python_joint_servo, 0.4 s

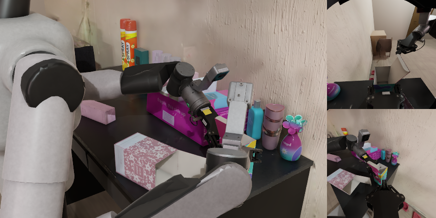R joints -23 21 39 -127 12 37 64, 378 -273 179, 75 55 -37, 59 -81 0, 0. L joints -46 10 53 -74 -18 27 -53, 449 -180 109, 0 -87 -50, -100 0 0, 63. Camera -118 -704 559, 51 76 -41, 83 -56 0
right.servo_j([-0.393, 0.370, 0.680, -2.209, 0.210, 0.647, 1.115])
right.gripper.move(0.000)
left.servo_j([-0.806, 0.177, 0.919, -1.288, -0.308, 0.472, -0.924])
left.gripper.move(0.063)

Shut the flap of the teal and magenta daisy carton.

right.servo_j([-0.450, 0.461, 0.583, -2.238, 0.273, 0.618, 1.091])
left.servo_j([-0.799, 0.168, 0.926, -1.261, -0.302, 0.448, -0.926])
left.gripper.move(0.053)
